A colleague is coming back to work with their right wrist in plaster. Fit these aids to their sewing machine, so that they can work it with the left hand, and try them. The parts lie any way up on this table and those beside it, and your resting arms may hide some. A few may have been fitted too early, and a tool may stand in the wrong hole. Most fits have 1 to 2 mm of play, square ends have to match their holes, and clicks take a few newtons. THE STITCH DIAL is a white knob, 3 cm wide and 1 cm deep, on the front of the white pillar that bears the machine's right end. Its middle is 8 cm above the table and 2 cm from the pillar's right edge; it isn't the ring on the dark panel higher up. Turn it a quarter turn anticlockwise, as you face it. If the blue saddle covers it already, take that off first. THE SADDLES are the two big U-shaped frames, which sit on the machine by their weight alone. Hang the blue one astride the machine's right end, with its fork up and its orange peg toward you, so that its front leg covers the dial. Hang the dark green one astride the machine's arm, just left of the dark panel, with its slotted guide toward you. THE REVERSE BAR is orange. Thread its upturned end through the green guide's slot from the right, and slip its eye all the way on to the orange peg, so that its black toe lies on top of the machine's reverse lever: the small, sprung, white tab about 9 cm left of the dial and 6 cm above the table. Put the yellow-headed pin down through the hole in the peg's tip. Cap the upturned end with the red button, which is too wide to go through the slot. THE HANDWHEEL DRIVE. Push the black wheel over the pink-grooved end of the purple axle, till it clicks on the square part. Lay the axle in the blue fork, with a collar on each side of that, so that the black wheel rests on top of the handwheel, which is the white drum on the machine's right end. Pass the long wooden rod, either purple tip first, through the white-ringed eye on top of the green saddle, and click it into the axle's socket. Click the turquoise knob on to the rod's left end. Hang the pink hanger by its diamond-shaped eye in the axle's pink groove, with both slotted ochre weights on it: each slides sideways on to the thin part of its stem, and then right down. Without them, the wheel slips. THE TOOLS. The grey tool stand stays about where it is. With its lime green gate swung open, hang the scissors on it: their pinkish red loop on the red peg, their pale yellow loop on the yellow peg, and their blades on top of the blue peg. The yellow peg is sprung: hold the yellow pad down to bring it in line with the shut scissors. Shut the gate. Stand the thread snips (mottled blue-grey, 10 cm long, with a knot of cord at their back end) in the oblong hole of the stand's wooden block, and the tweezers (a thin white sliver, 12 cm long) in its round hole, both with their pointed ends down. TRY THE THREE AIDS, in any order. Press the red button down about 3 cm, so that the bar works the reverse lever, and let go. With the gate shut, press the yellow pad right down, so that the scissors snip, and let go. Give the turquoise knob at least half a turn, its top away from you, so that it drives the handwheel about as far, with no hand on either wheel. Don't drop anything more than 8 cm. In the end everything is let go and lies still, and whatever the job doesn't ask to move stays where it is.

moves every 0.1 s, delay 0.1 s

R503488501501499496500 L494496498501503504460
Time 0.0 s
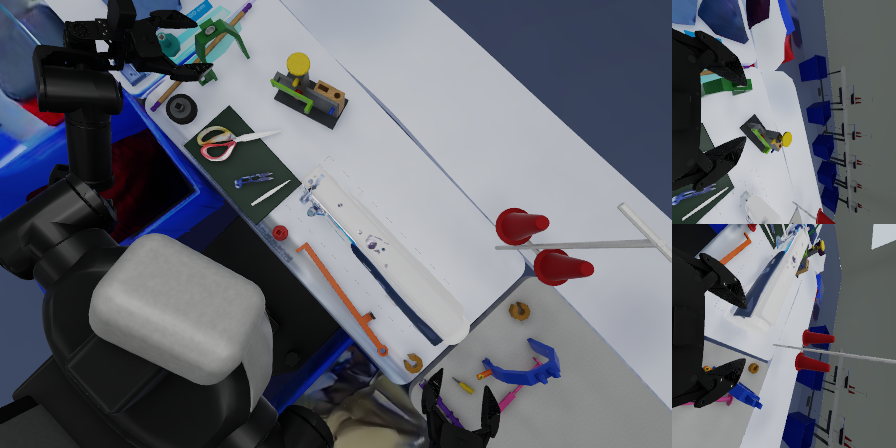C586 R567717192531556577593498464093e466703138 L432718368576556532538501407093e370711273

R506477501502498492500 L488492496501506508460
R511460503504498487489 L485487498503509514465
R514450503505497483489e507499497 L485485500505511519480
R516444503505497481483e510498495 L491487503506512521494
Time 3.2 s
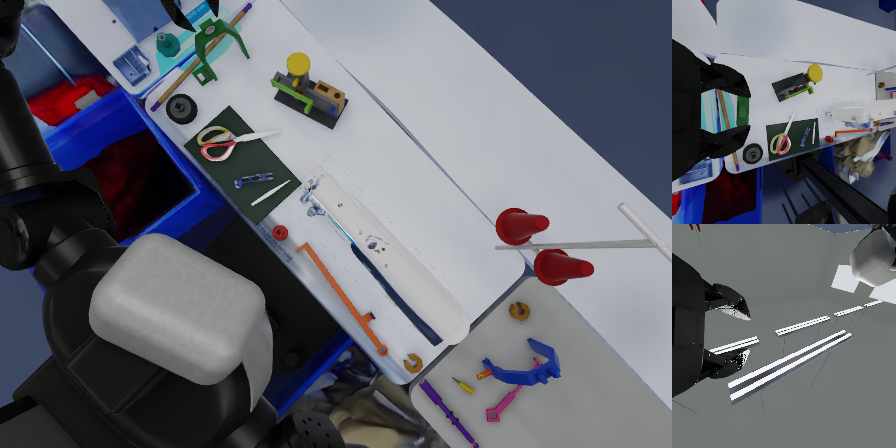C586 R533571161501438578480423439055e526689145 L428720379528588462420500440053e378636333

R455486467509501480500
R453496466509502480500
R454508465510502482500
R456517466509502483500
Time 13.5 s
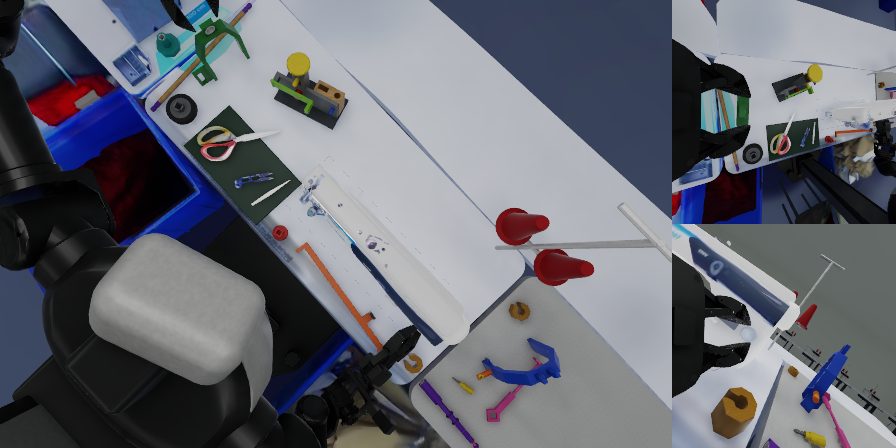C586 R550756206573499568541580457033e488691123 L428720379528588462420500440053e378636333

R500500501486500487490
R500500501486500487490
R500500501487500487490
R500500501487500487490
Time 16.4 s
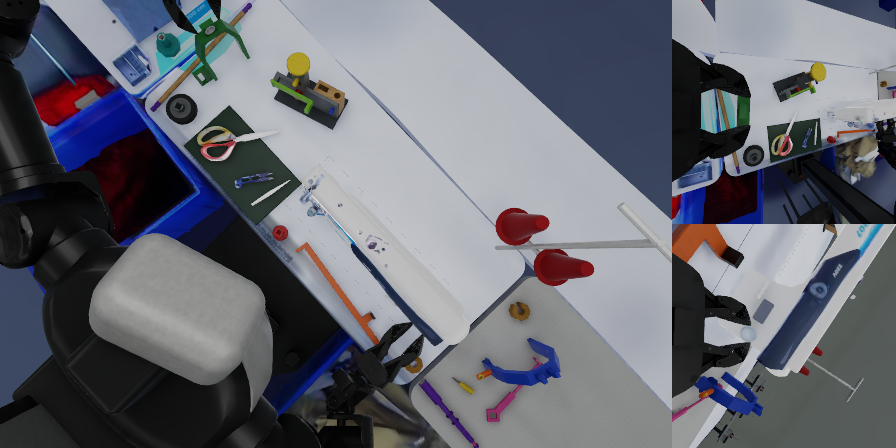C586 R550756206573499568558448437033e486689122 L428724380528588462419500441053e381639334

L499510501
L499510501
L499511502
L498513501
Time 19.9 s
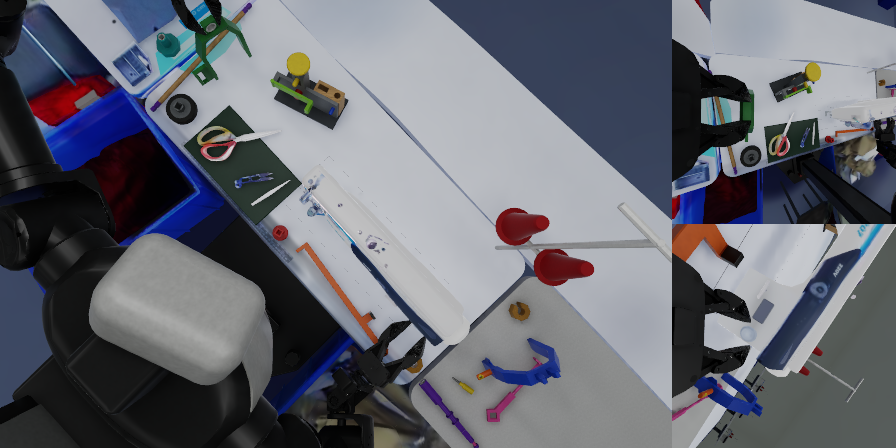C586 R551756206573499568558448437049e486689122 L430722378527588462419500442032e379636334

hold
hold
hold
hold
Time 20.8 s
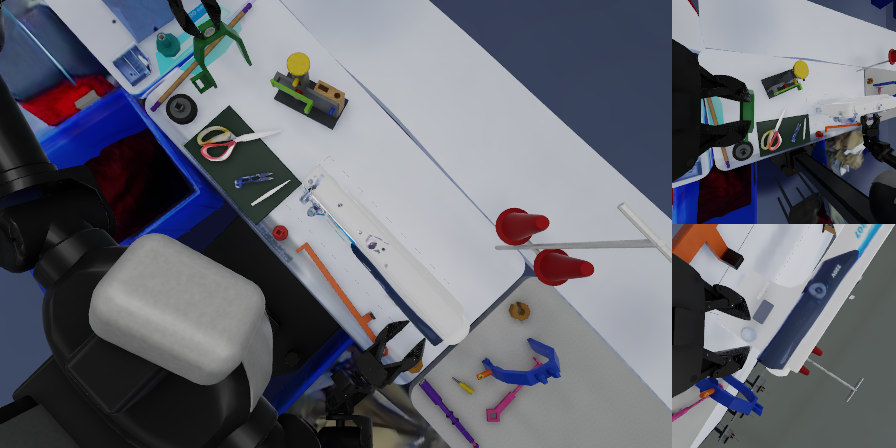C586 R549756205573499568558448437054e486688121 L432715370527585455418496443032e374633332

R482501487 L517461461492504496490
R483502487 L518463459492503496490
R487502488 L518464459492503496490
R493502493 L519466458493503496490
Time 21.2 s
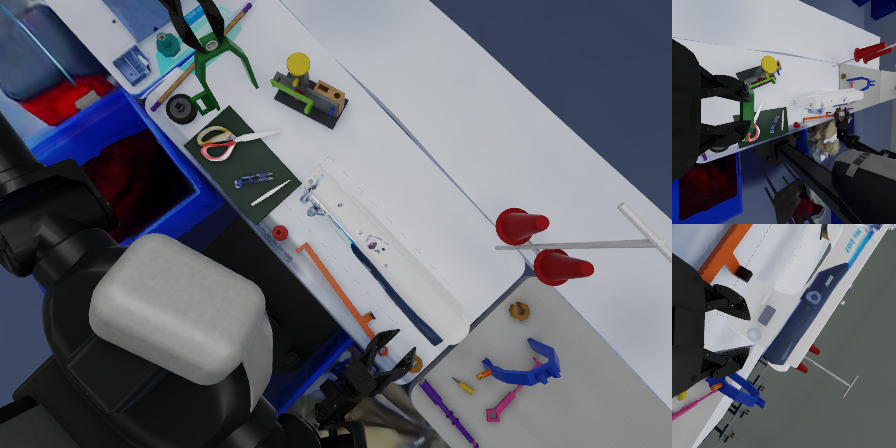C586 R543756200573499569559448437054e488686119 L438700354528578444415493447032e366631328

R497502498e506499500 L520467457494502495490
R499501500e508499501 L520468455494501495490
R500499502 L520469455493501495490
L520470455494501495490
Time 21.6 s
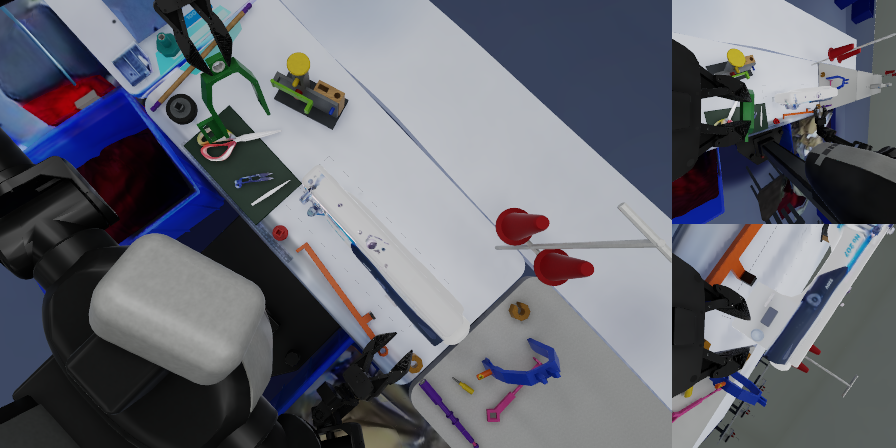C586 R542756199573500569559448438054e489685119 L446688336532571437415492449032e359634324

L520471455494501495490
L523472455494500493490
L524475455495499494490
L528480455495498494490
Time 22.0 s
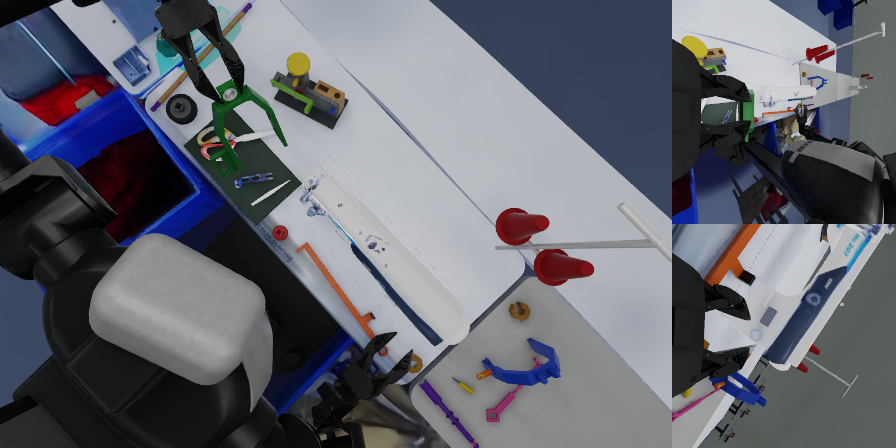C586 R542756199573500569559448438054e490685119 L455677318537562431415493448032e355639322

L530484456496497493490
L532491458497497494490
L535494459497497495490
L538503464497496498490
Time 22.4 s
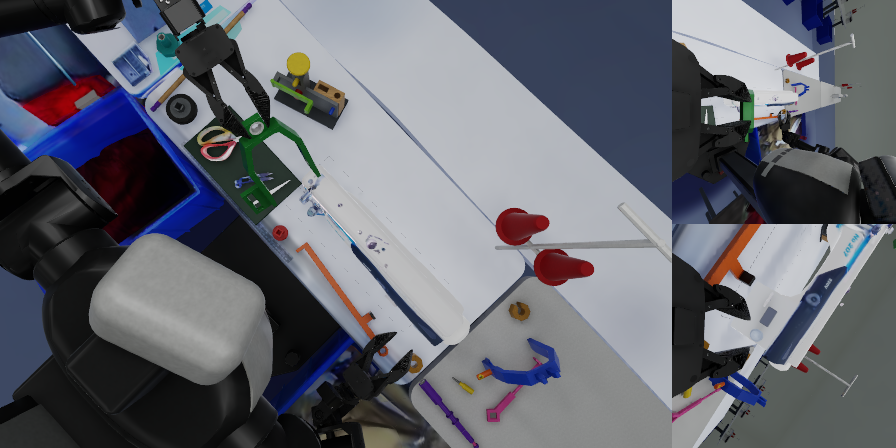C586 R542756199573500568559449437054e490685119 L470671301548554431418499443032e357636323

L539510466498495499490
L540516471499495500490
L540518472499495500490
L535521477501496502490
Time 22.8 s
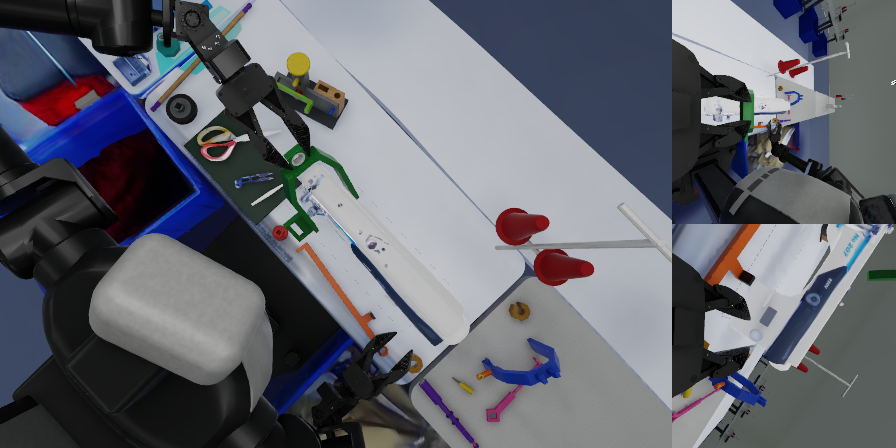C586 R542756199573500568559449437054e490685119 L488674290556551435424500435032e367620326

L528521478502498504490
L520522482505499505490
L513522484506501506490e532487502
L508519487505501505490e526491501
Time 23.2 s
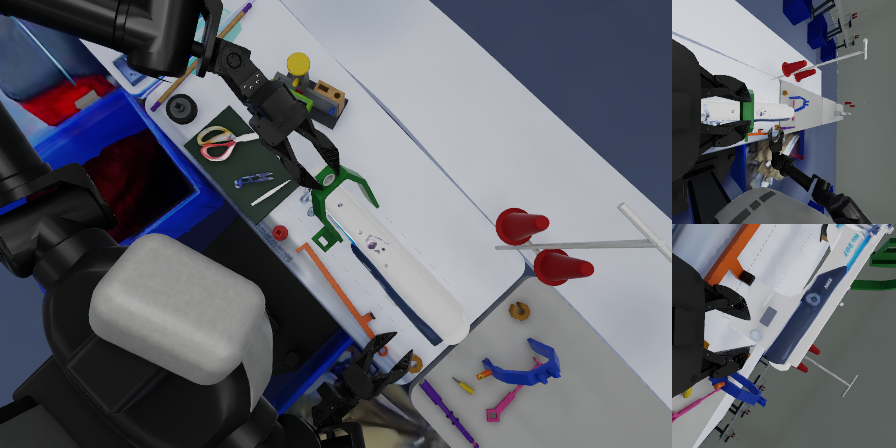C586 R542756199573500568559449437054e490685119 L498684283556558440427500432032e383611328

L508515489504501504490
L504508493502501503490
L501502496
L502499499
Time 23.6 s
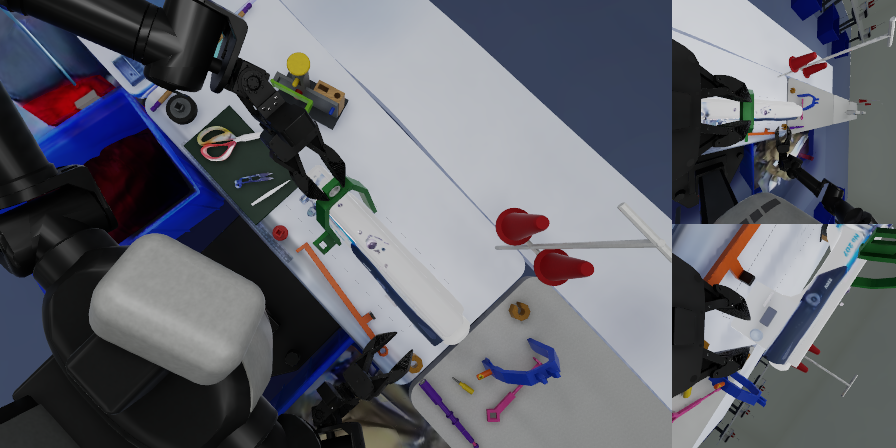C586 R542756199573500568559449437054e490685119 L500689280552564443426499432032e391607328

L502498499
L501498499
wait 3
L503504498501500500490
L505509497503499501490
L507515494504500503490
L507518491505501505490
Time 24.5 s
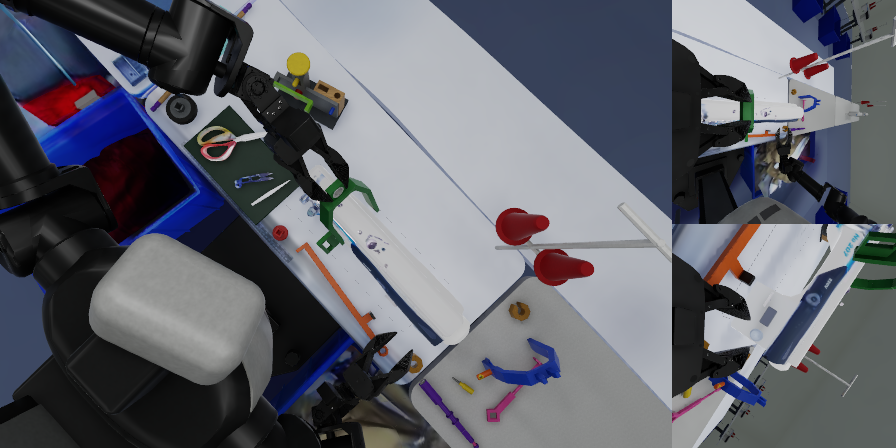C586 R542756199573500568559449437054e490685119 L502691279552565445427500432032e394606328

L508521490506500506490
L509521489507500506490
L508522489507501506490
L508522489507501506490
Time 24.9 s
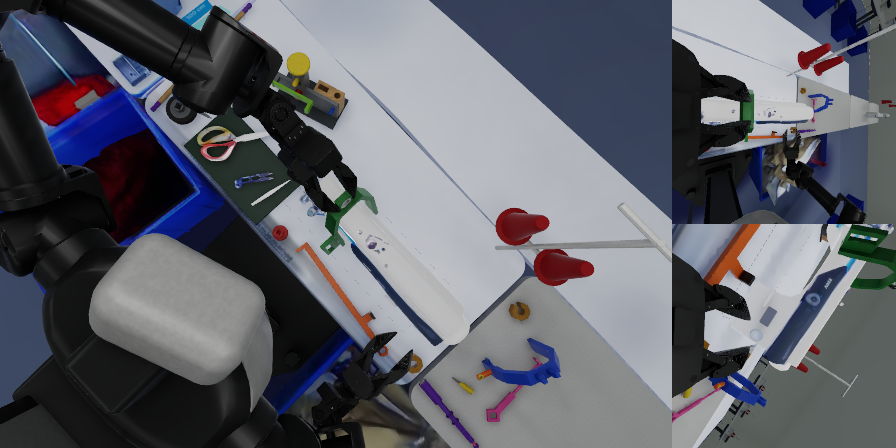C586 R542756199573500568559449437054e490685119 L506699275546574451427500431032e407602325

L509522490507501506490
L509522489507501506490
L509522490507500506490
L508522490506501506490
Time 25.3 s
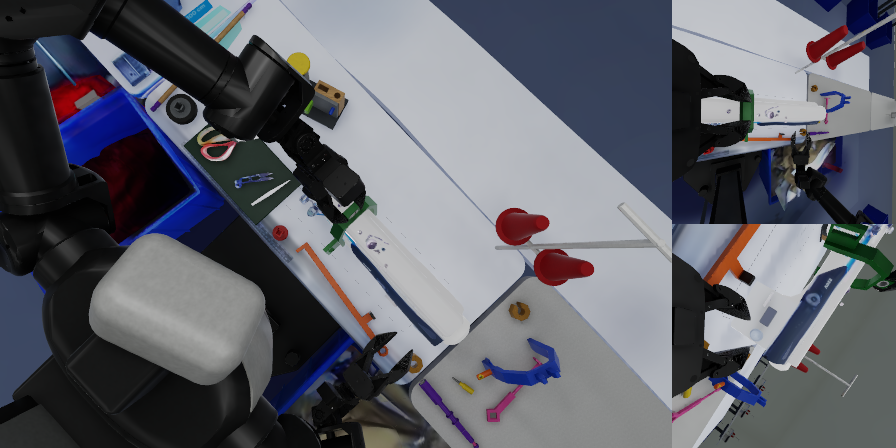C586 R542756199573500568559449437054e490685119 L510708271540582458427500431032e421600321

L507519492505501505490e527506492
L505517494505500504490e520509496
L504513495503500502490
L502510496
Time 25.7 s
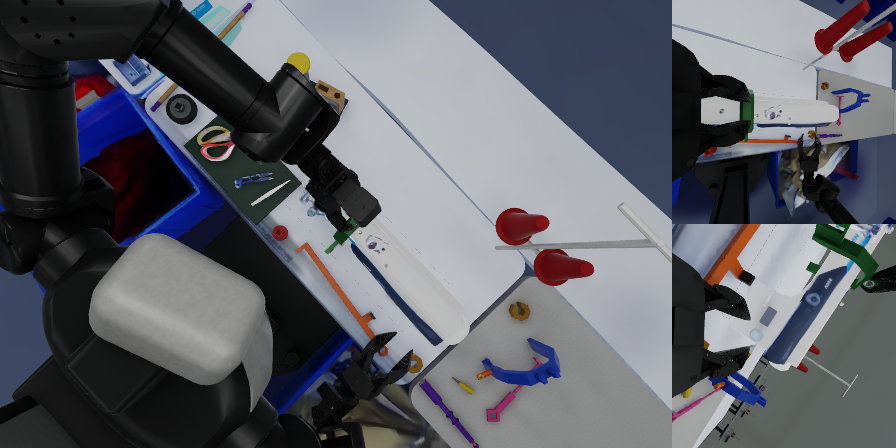C586 R542756199573500568559449437054e490685119 L512715268534587463427500431032e431602317

L501510499501501501490
L501510499502501501490
L501507500
L500503501e501505503
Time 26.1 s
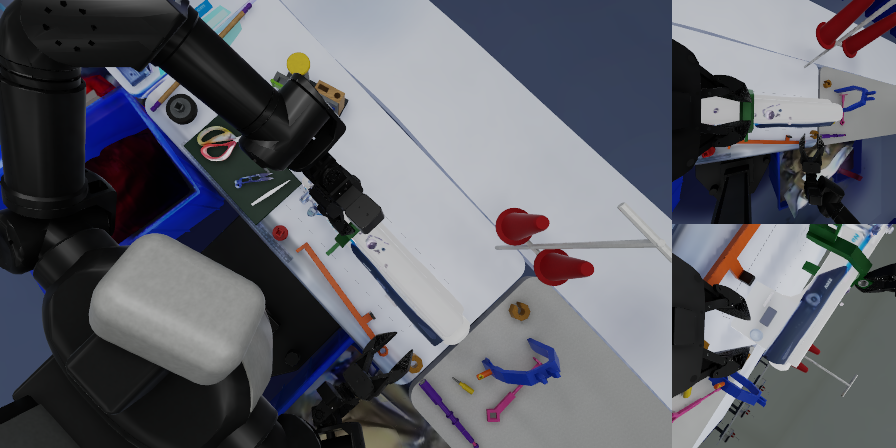C586 R542756199573500568559449437054e490685119 L513719267533587464427500432032e434604317

L499501501e499505504
hold
hold
L499501501
